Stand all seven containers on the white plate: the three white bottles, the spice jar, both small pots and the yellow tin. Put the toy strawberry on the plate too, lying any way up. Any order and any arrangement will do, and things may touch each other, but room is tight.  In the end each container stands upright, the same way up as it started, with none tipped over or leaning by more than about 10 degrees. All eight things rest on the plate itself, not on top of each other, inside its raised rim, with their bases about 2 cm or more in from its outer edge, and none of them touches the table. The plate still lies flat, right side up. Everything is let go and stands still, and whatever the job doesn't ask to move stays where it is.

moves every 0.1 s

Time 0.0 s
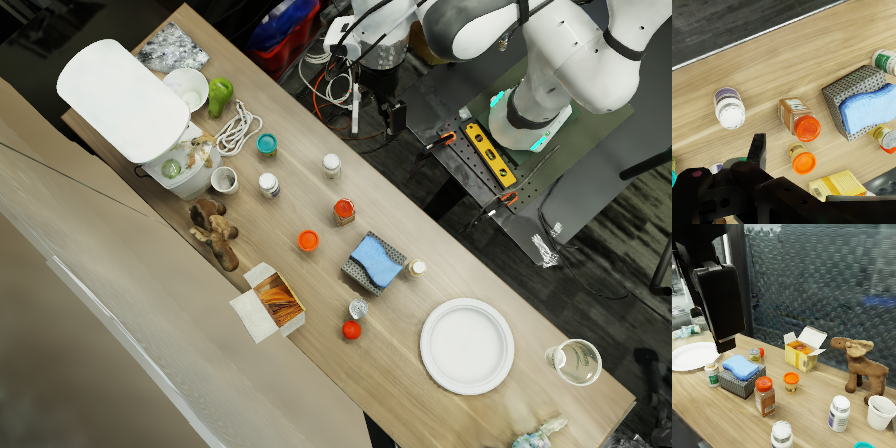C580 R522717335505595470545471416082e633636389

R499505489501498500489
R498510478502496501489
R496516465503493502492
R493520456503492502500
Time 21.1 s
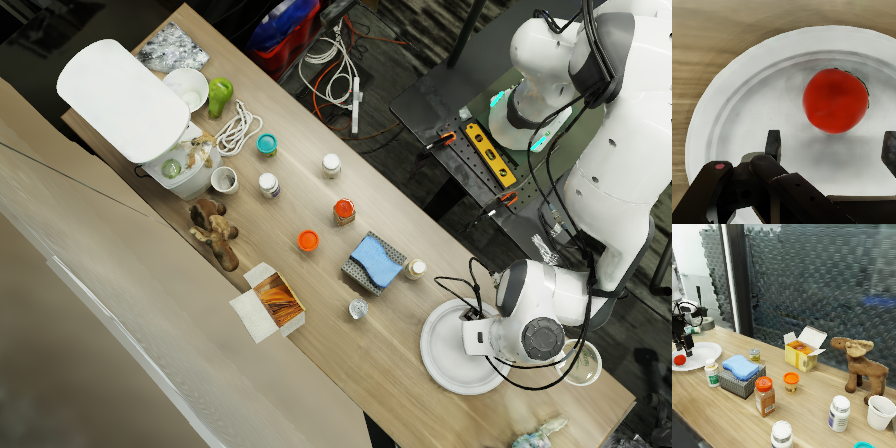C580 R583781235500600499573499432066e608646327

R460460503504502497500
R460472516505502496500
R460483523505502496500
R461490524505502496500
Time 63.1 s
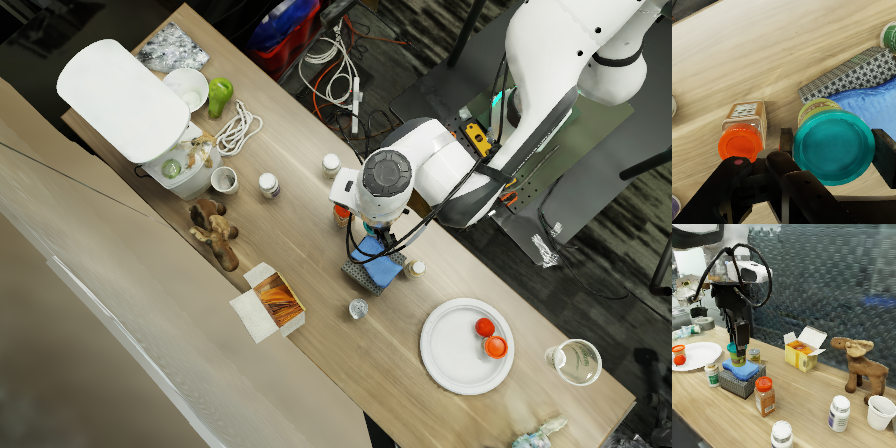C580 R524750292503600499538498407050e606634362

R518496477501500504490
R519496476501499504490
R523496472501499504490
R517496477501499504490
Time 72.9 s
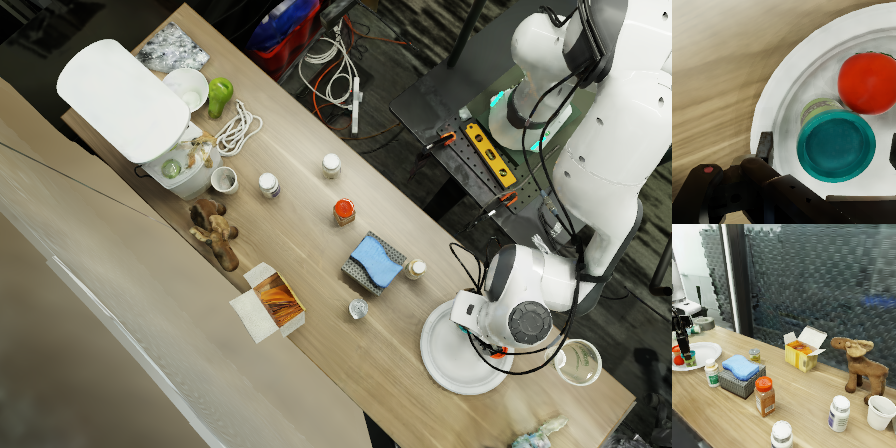C580 R578782243500600500538500408074e606644331

hold
hold
hold
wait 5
R500487500
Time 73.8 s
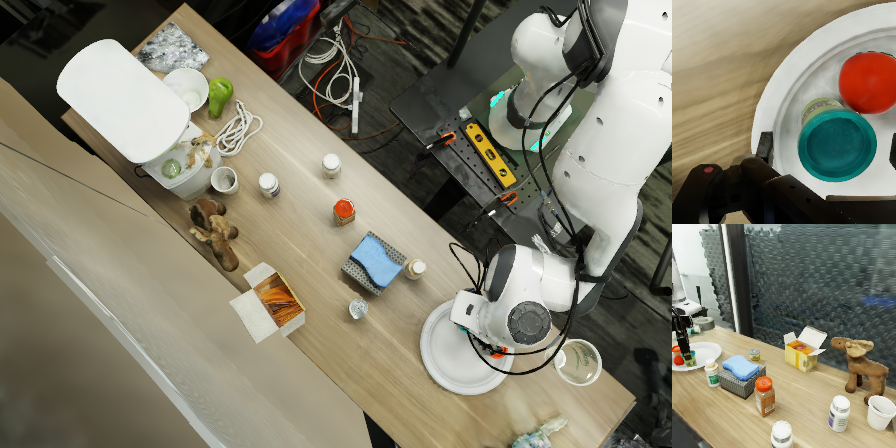C580 R578782243500600500538500408074e606644331

R500474500
R481461502
R463452505
R452458508
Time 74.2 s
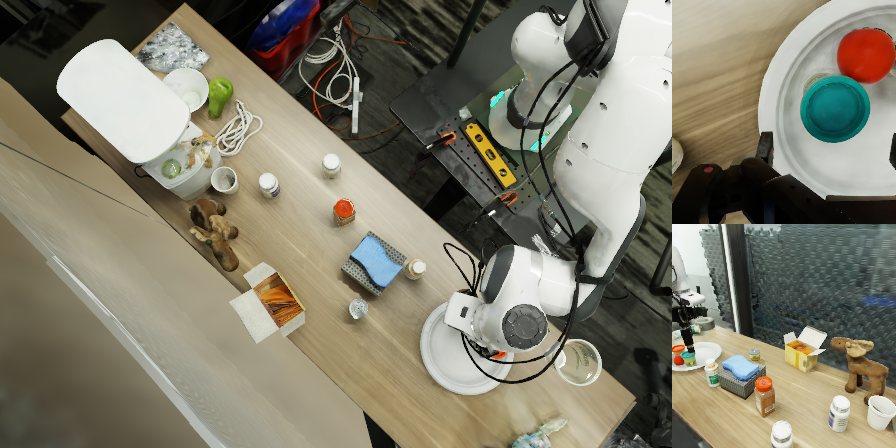C580 R574775242501600501538500408074e606642334

R449469510
R453481510
R468490507
R469493505
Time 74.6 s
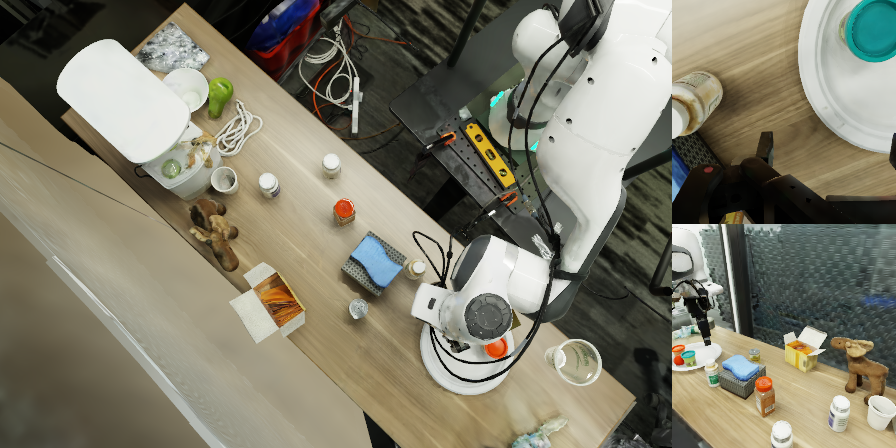C580 R557767245500600500538500407074e603641337

R467494503
R460494502
R466496501
R464496501
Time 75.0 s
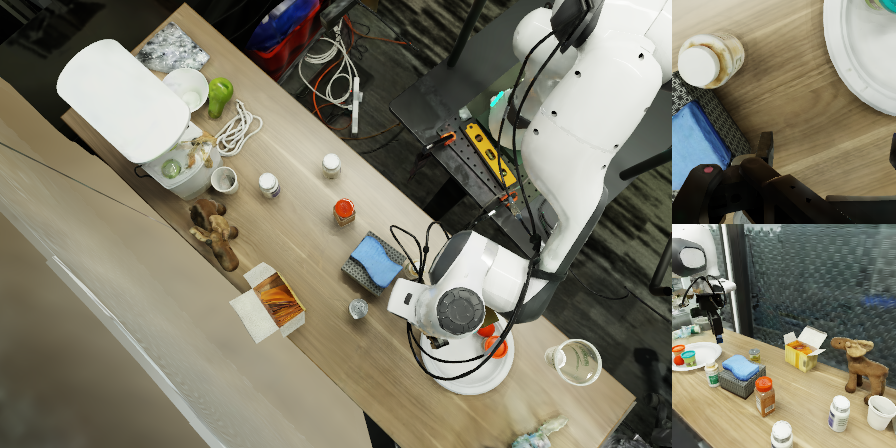C580 R546764247500600500538500408074e600642337

R462496501
R457495501
R465496500
R463497500
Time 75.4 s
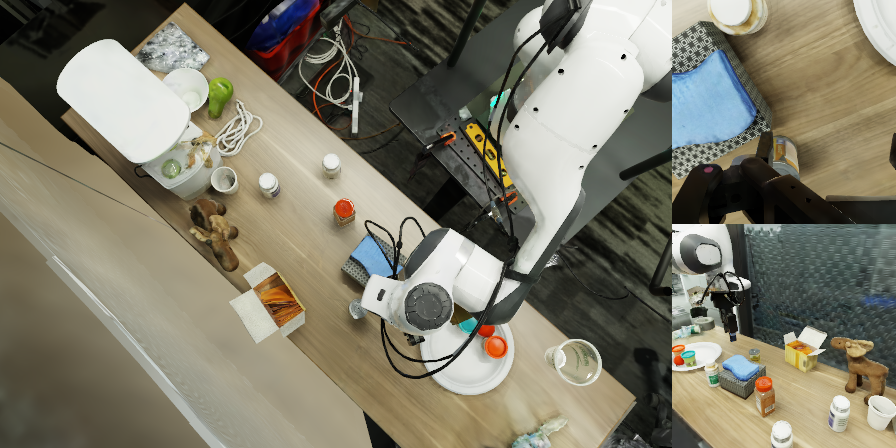C580 R534762249500600500538500408074e596644336

R462498499
R461498499
R464499499
R470504499
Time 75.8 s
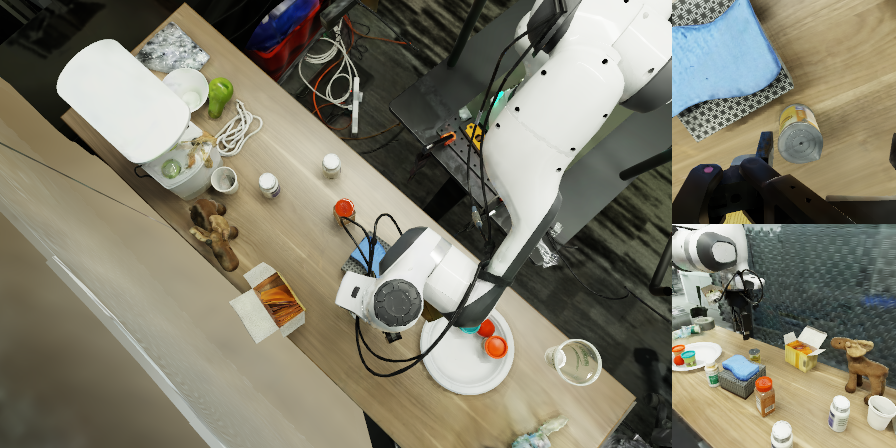C580 R523761250500600500538500408074e592646334

R476508498
R481510497
R485509497
R487508497
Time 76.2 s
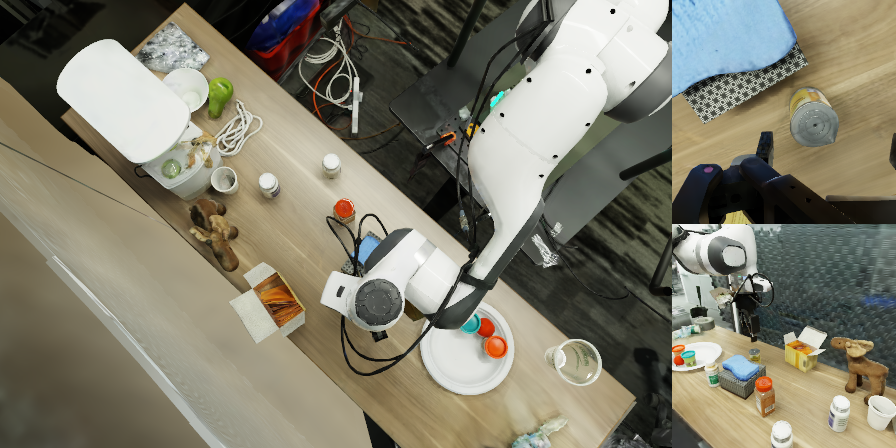C580 R518764250501600500538500408074e589649332

R490505497
R493506497
R496507498
R498509498
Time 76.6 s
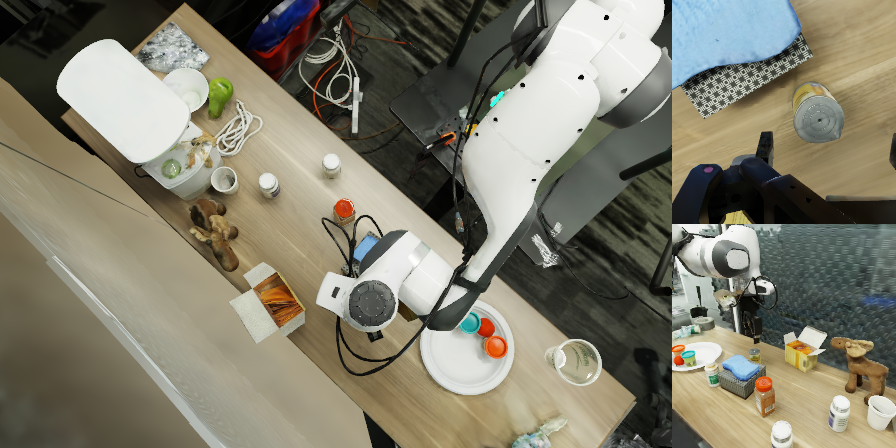C580 R516766250501600501538500408074e588650331

R498509498
R498507497
R497504497
R497502496
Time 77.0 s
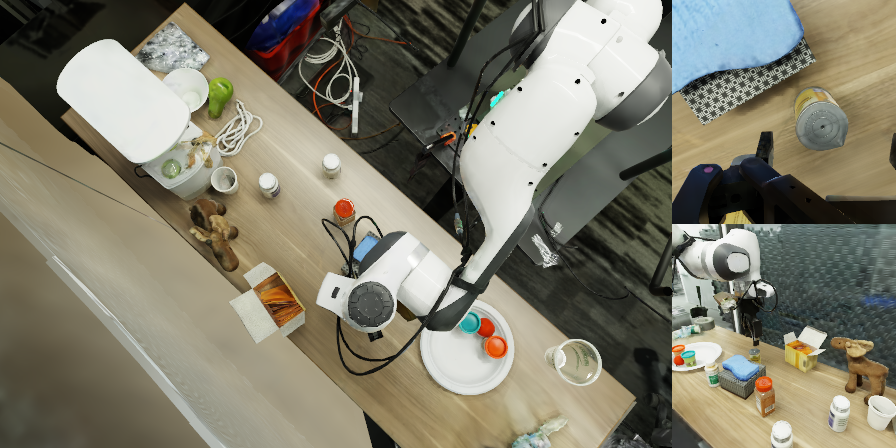C580 R516767251502600501538501408074e588651330

R496501496
R497501496
R497501497
R498501498
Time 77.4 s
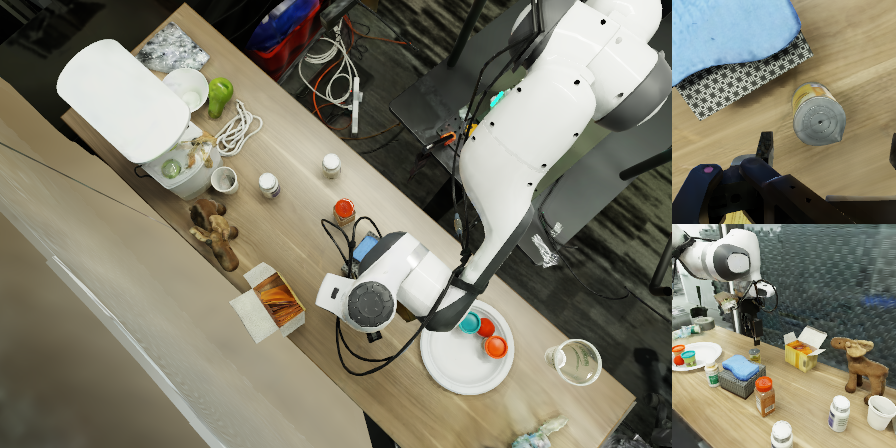C580 R516767250501600500538500408074e587651330

hold
hold
hold
hold
R501506500500500501494
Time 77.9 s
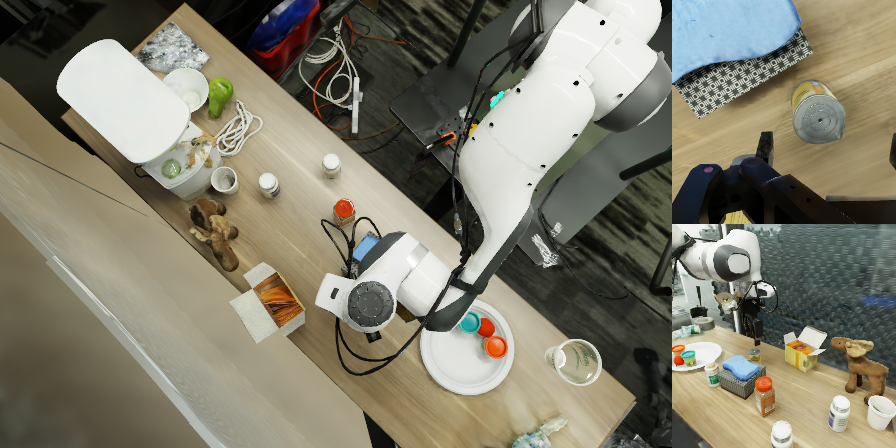C580 R515768250501600500538500408074e587651330

R501512500500500501494
R501520501500500500495
R502525502
R503524502
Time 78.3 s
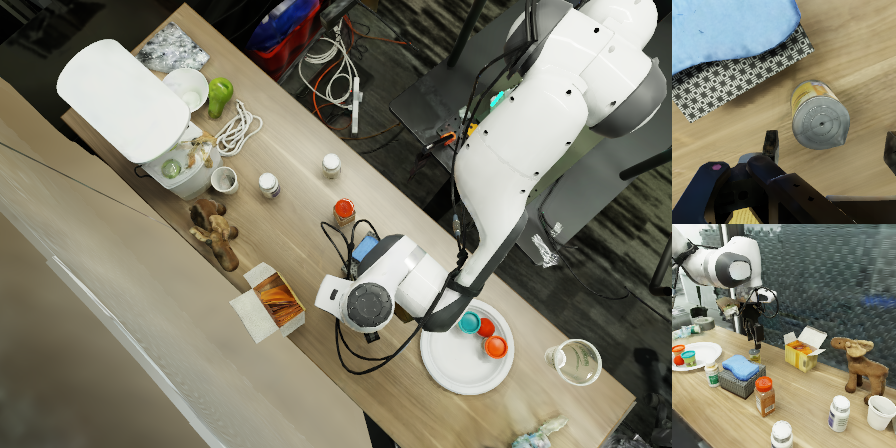C580 R515773249500600500538500408068e586653328

R503519502
R503515502
R503511503
R503509503
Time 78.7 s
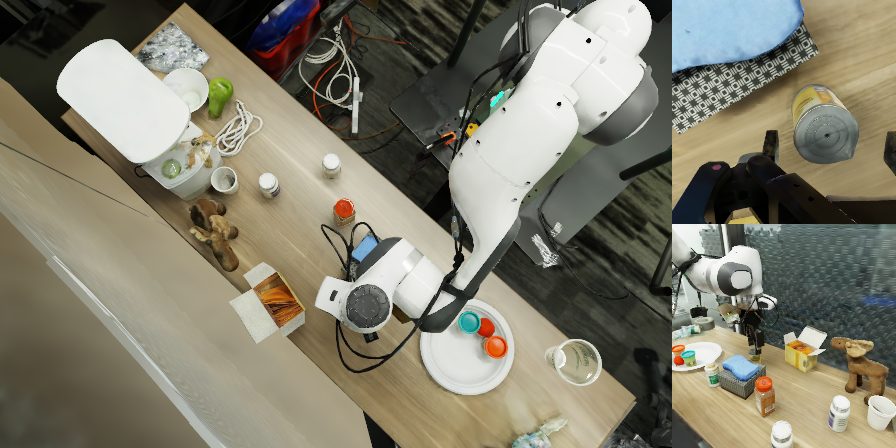C580 R515777249500600500538500408068e585655326

R503509503
R504508503
R504508503
R504508503
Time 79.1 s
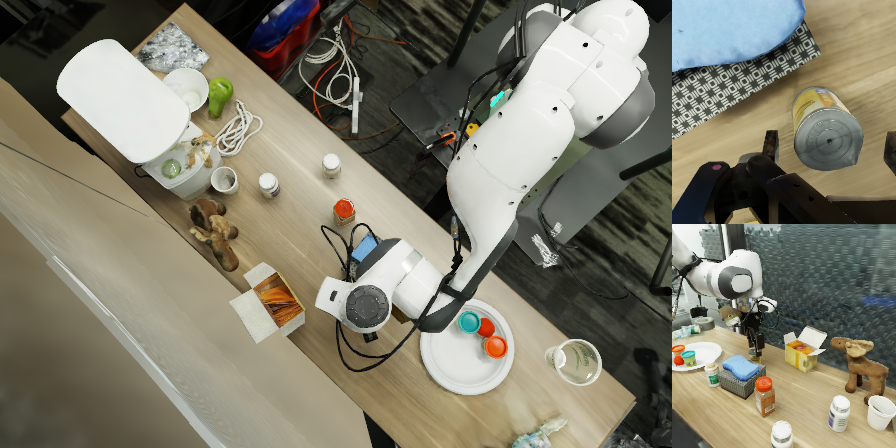C580 R514780249500600500538500407068e584656326

R504506503
R504504503
R504502503
R504501503
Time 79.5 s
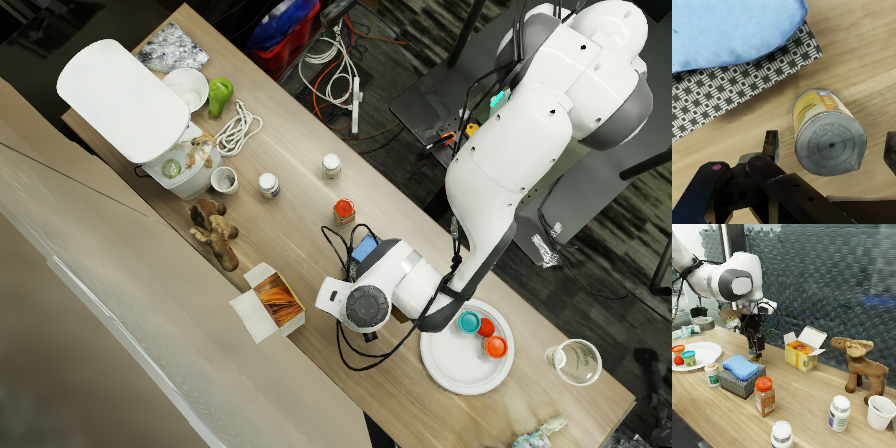C580 R515781249500600500538500408068e584656325

R504500503
R503499502
R503498502
R502497501
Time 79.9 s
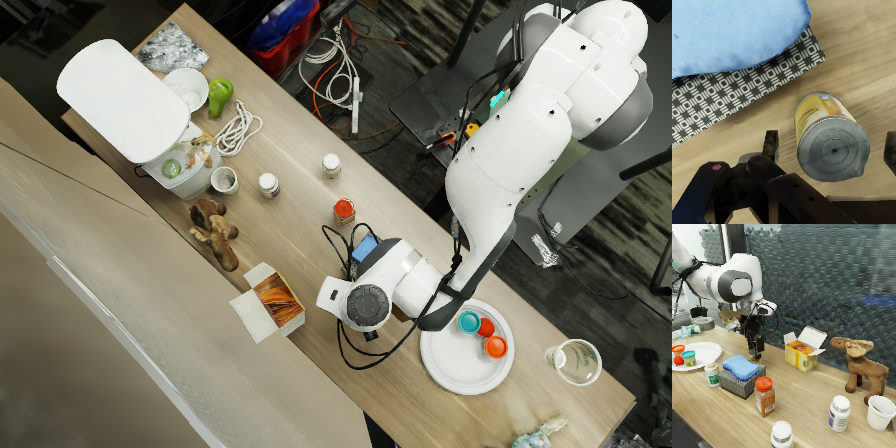C580 R515782250500600500538500408068e584656325

R502497501
R502497501
R502497501
R502498500
hold
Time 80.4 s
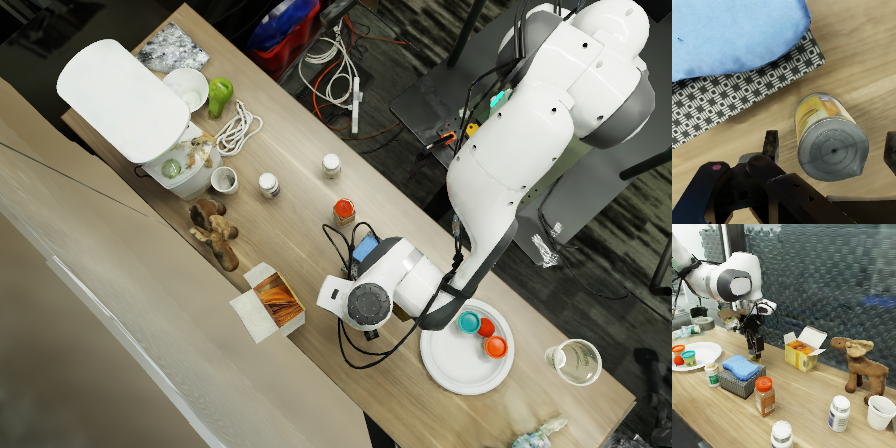C580 R515781250500600500538500408068e584655326

hold
hold
hold
hold
R499500500500500500460
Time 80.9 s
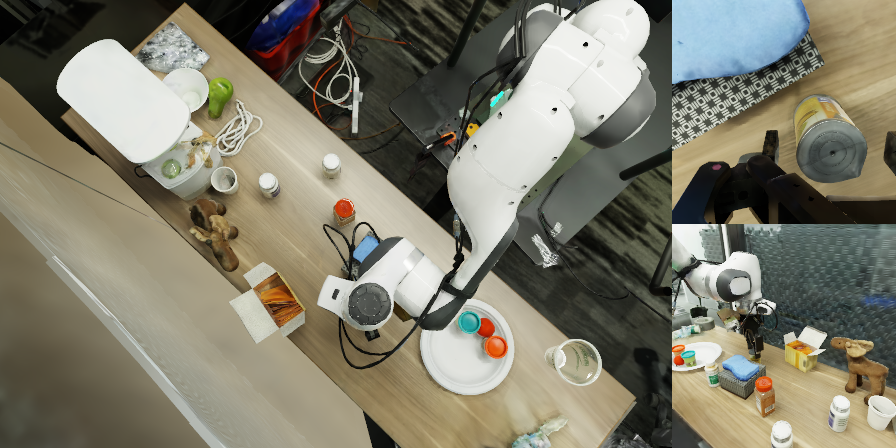C580 R516781250500600500538500408067e584655326

R499500500500500500460
R499500500500500500460
R499500500500500500460
R499500500500500500460
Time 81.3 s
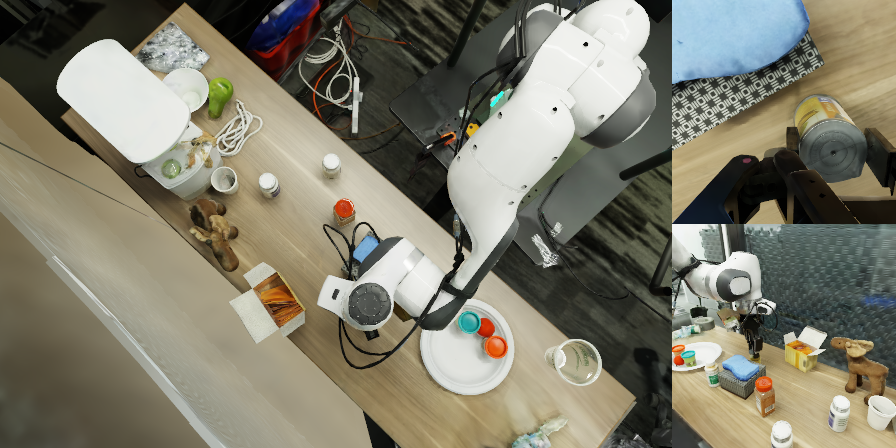C580 R516781250500600500538500408043e584655326

R499501500501500500460
R499501500501500500460
R499501500501500500460
hold
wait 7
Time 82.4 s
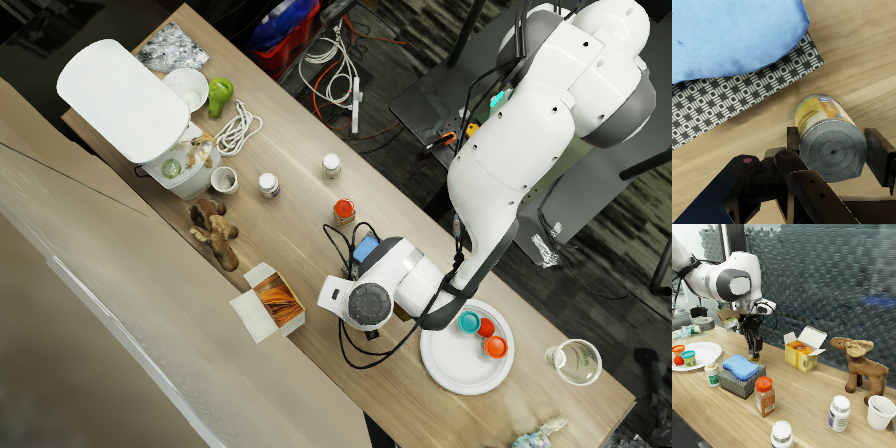C580 R516781250501600500538500408043e584655326

R499487500
R499474500
R503452499500501501490
R509433499
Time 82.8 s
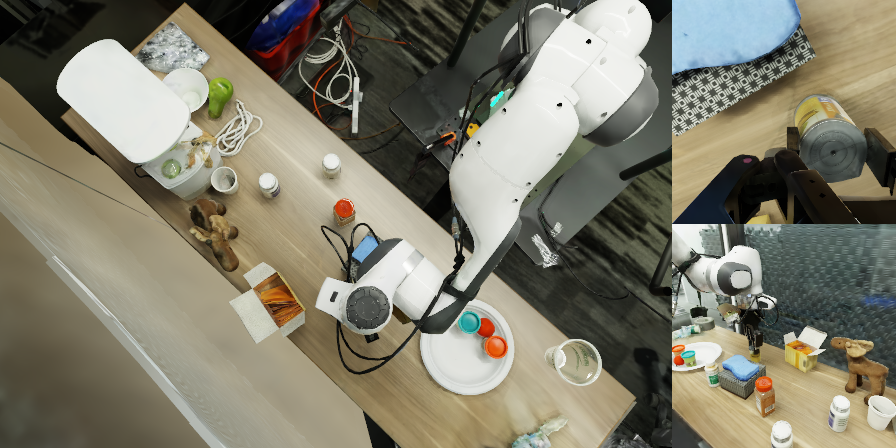C580 R515775248501600500539500408043e586654327

R528430496500503501490
R545434493500504501490
R554456492500504501490
R556476494501503501490
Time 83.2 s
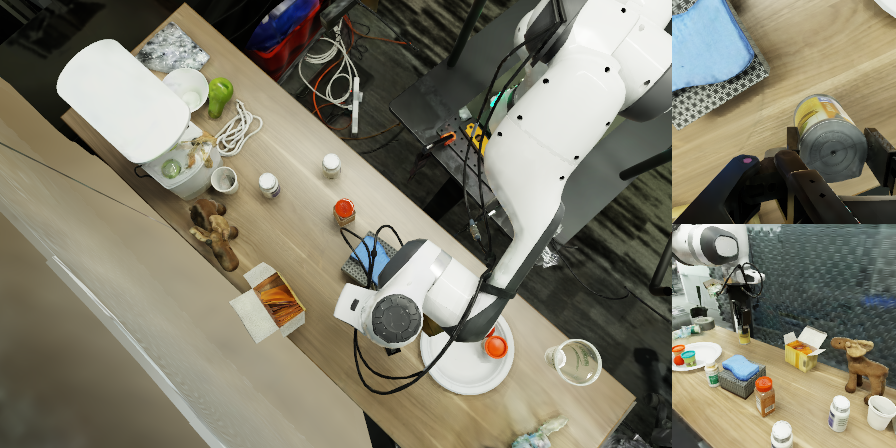C580 R526757243501600499536499407043e593647332

R554491497501503501490
R539498502501503501490
R537498502500503502490
R538497500500503502490
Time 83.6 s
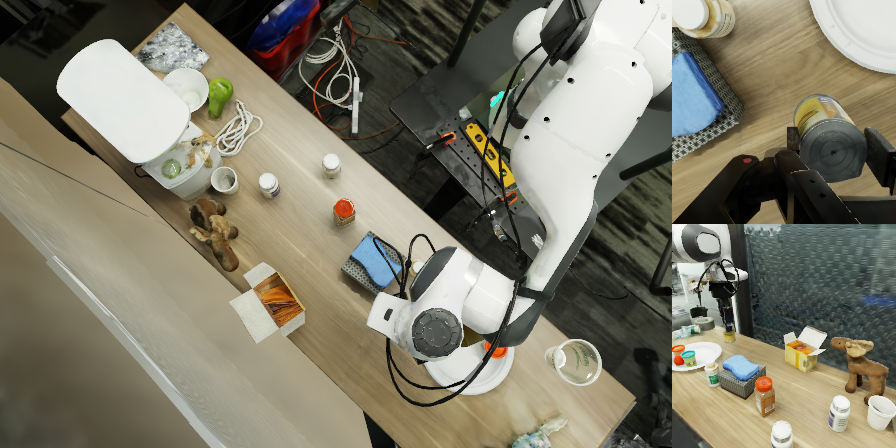C580 R540757240502600501535500406043e598645333

R543495497499503502490
R536495497499502502490
R537497496498502503490
R537499496498502503490
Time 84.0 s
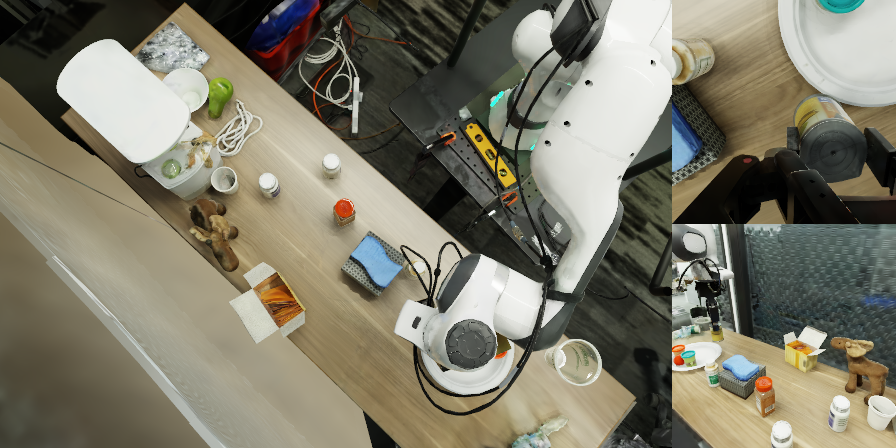C580 R551756237502600502533501406043e601644334

R537501496498503503490
R533501496498502503490
R525505498498502503490
R517509500497502503490
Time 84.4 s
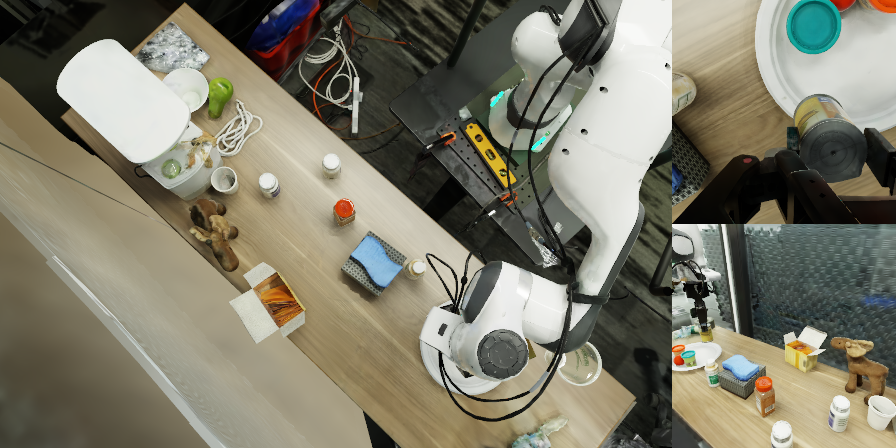C580 R561758235502600502532502405043e604643333

R511511502497502502490
R507511502497502502490
R506510501498502502490
R505508500498502502490
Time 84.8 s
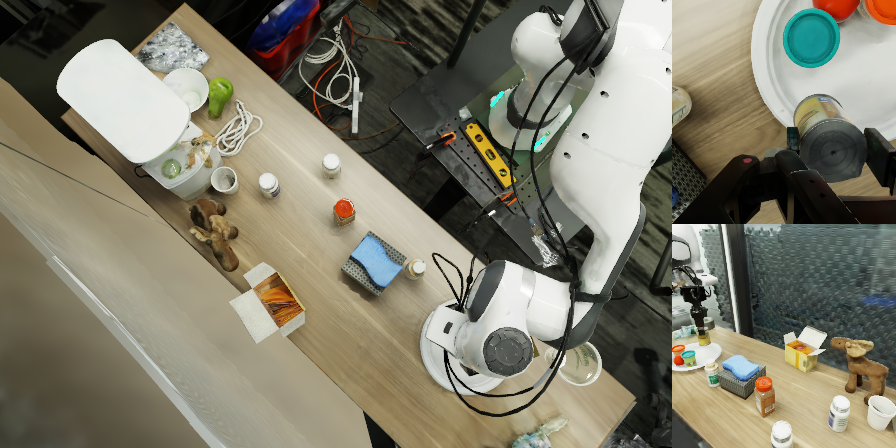C580 R564761235502600502531502405043e604643333

R504508499498501502490
R502510498497501502490
R500511498497501502490
R500511499497501502490
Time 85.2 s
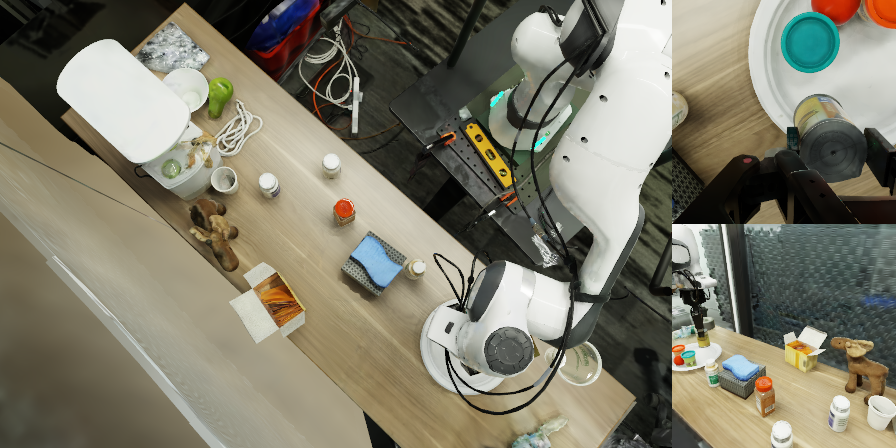C580 R565763235502600502531501405043e604643332

R500509499498501502490
R500506499498501502490
R500503499498501502490
R500502498497501502490
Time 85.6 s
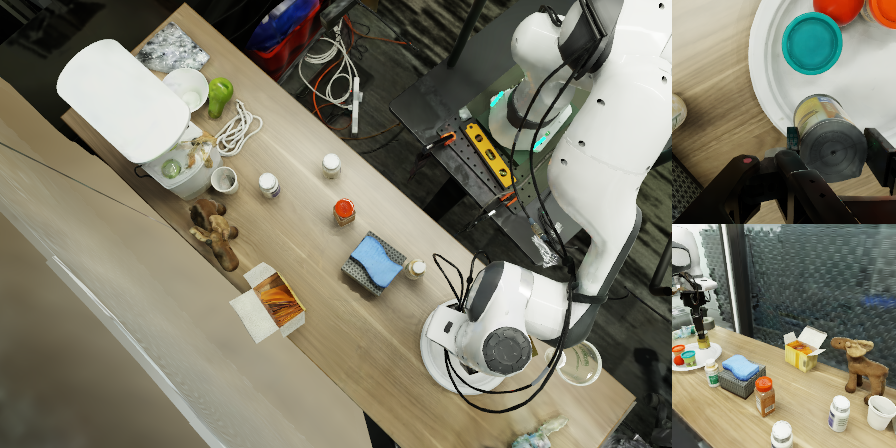C580 R565765235502600502531502405043e604644332

R500501498497501502490
R500501498498501502490
hold
hold
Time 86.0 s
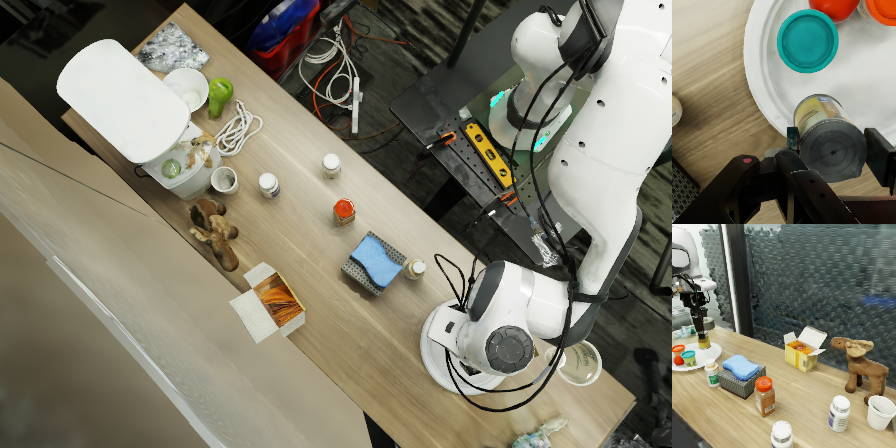C580 R565765235501600501531501405042e604644332

hold
R499499502
R499498502
R499498502
R499498502
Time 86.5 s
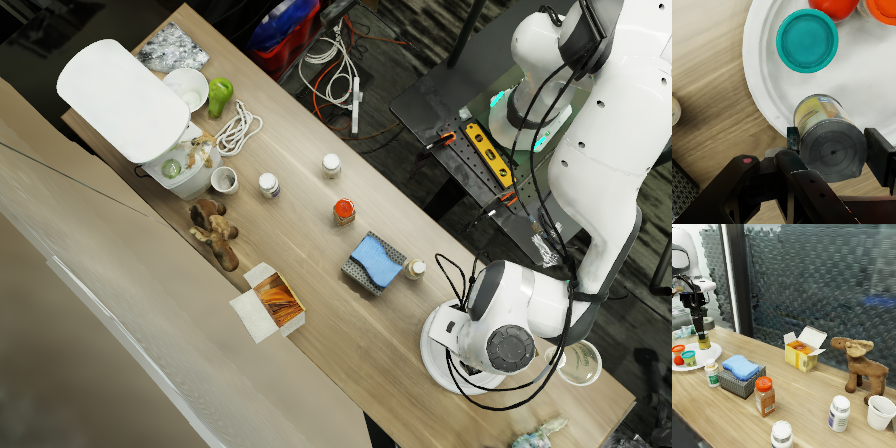C580 R565766235500600501530501405042e604644332

R499498502
R500498502
hold
hold
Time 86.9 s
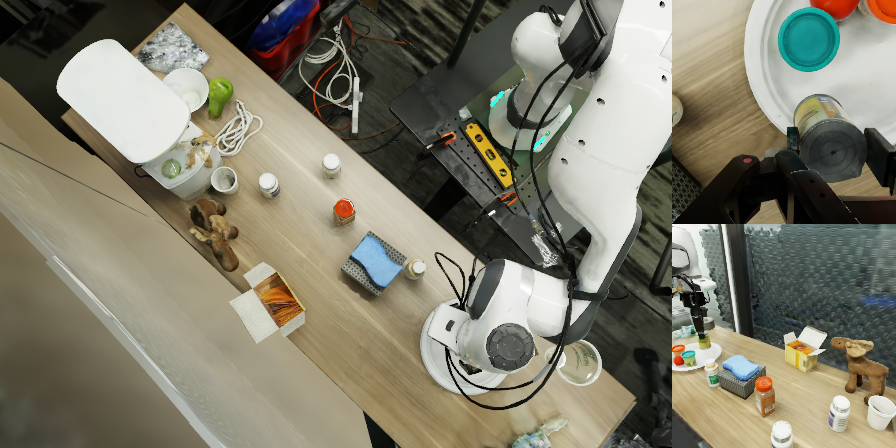C580 R564765235500600500530500405042e604644332

hold
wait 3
R500507498499500500490
R500513497
R501523498
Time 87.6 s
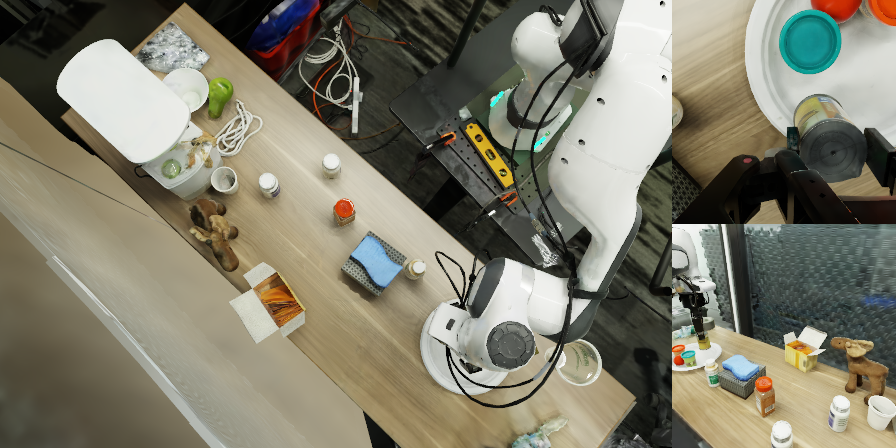C580 R565766235500600500530500405042e604644332

R503529498
R503531498
R502525496
R501522496
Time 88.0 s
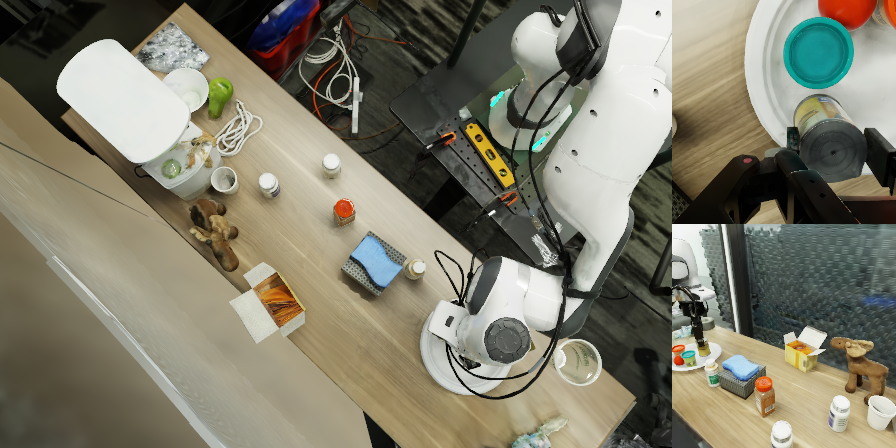C580 R566773237500600500531500405042e603645330

R501518495
R501517495
R502516496
R501514496
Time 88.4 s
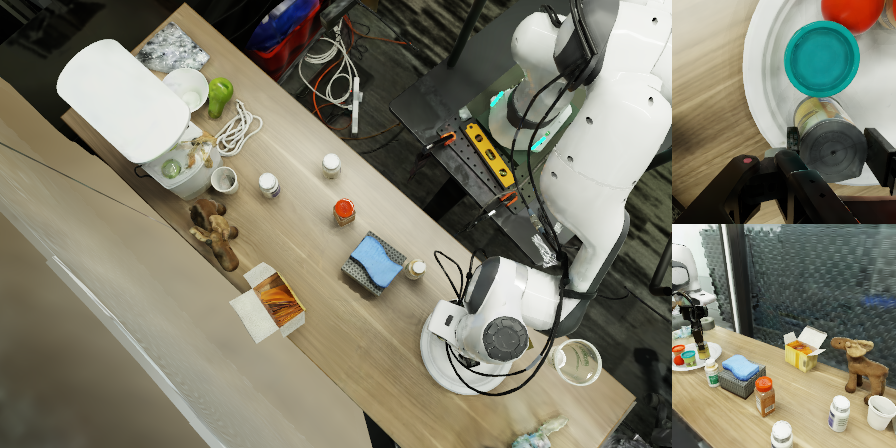C580 R567776237500600500531500405042e603646329

R502514496
R502514496
R501512495
R501510496
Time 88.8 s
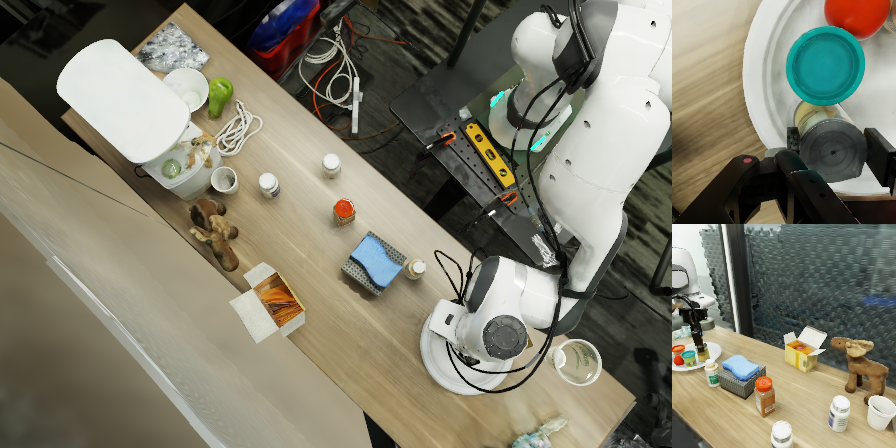C580 R567778237500600500531500405042e603646329

R501508497
R501507497
R500507496
R500506496
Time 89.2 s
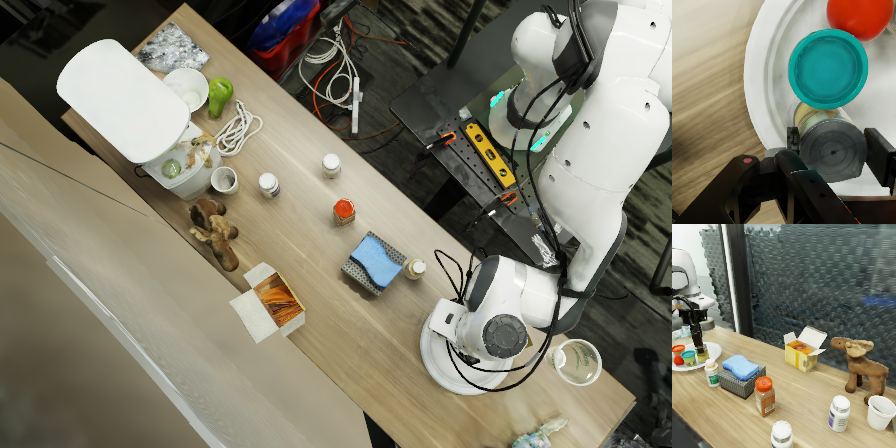C580 R567779238500600500531500405042e603646328

R500505495
R500505495
R500505496
R500505496
R500503497
